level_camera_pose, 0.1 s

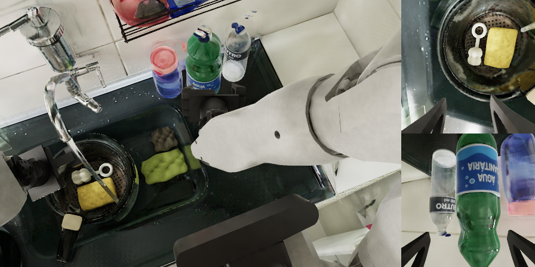R 28 810 384, 0 59 81, -100 0 0, 89. L -343 894 210, 3 96 27, 42 23 -88, 49. Camera 1125, 0 95 32, 100 0 0
R507702346500559581400500500089 L414724303503596527542523412049

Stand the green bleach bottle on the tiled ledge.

R503703346500559581400500500090 L414724303503596527542523412050
